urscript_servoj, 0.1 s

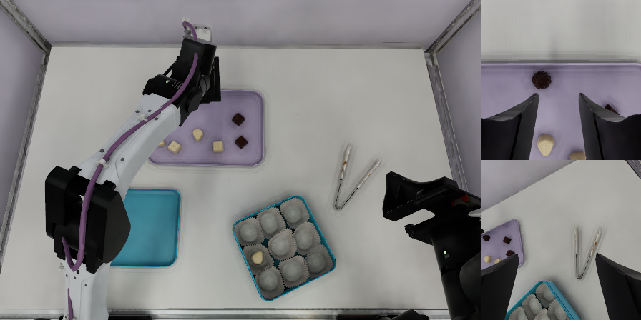R joints 24 42 55 -36 31 34, 254 -266 294, 93 -14 -33, -26 -90 -35, 86. L joints -23 135 115 -28 -13 -17, 558 99 83, 69 -5 -72, -3 -100 3, 43. Camera 145 11 760, 32 0 -95, 0 -100 0
servoj([0.4253, 0.7403, 0.9558, -0.6281, 0.5494, 0.5910]) # right
rq_move(0) # right
servoj([-0.3939, 2.3505, 2.0051, -0.4949, -0.2350, -0.2904]) # left
rq_move(127) # left

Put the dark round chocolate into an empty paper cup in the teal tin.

servoj([-0.3672, 2.3817, 2.0281, -0.4825, -0.2550, -0.3049]) # left
rq_move(125) # left
